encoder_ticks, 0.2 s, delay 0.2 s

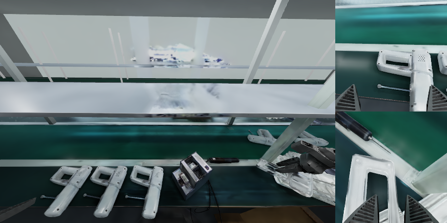R joints -102 -85 37 -60 30 -9 68, 357 -659 92, 31 21 -93, 63 -78 3, 45. L joints 124 9 -74 -133 -40 37 -37, 178 619 170, 69 15 -70, 12 -99 -10, 119. Base. Camera 44 25 665, 86 -1 -51, -1 -100 1
883,1083,2472,1361,2393,1944,2821,45,3463,2154,1204,537,1597,2466,1626,119,0,0,2048

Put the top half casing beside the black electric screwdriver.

923,1090,2445,1357,2379,1944,2821,47,3463,2154,1204,537,1597,2466,1626,120,0,0,2048
